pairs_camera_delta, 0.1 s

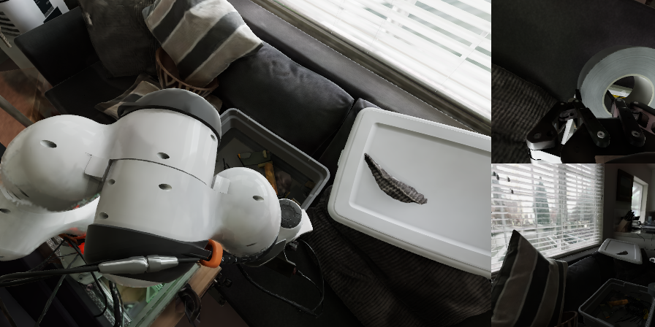R 96 266 895, 1 45 89, -89 -40 21, 41. Camera 1119, 0 -45 -89

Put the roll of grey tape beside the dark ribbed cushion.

position x=+15 y=+23 z=-30 rotation rx=+0.0 ry=-1.1 rz=-0.8 grip=-40
